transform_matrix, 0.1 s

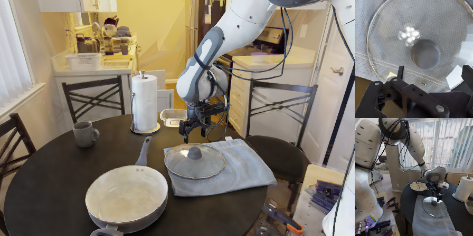R 558 -170 112, 0 0 -100, 35 94 1, 88. Camera 135 564 600, 52 -75 -42, -82 -57 -1
matrix: -0.938 0.347 0.002 0.558 0.347 0.938 0.004 -0.170 -0.001 0.005 -1.000 0.112; gripper: 0.088

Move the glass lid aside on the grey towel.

matrix: -0.942 0.337 -0.001 0.561 0.337 0.942 0.003 -0.173 0.001 0.002 -1.000 0.070
